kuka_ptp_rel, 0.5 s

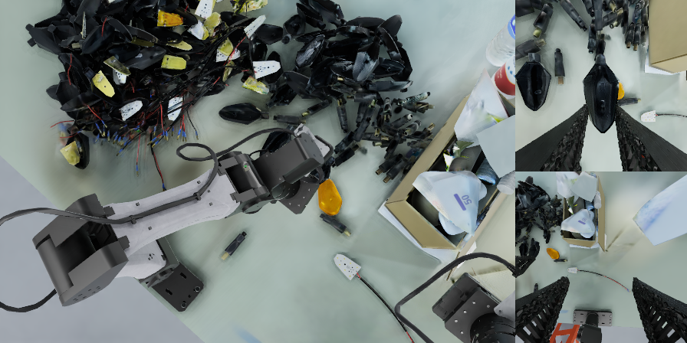R joints -13 77 97 -85 -7 -12, 273 -235 299, 45 3 -89, 2 -100 -2, 88. L joints -20 77 45 -29 5 -24, 294 77 85, 43 -25 -87, -2 -96 26, 37. Camera 77 6 1052, 18 15 -97, 65 -76 0

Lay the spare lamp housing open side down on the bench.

R: PTP_REL {A1 2.51, A2 -11.87, A3 -22.02, A4 16.76, A5 -12.09, A6 -9.48}
R: GRIP(81.6)
L: PTP_REL {A1 3.56, A2 6.53, A3 10.88, A4 -13.03, A5 11.49, A6 -10.93}
L: GRIP(26.1)
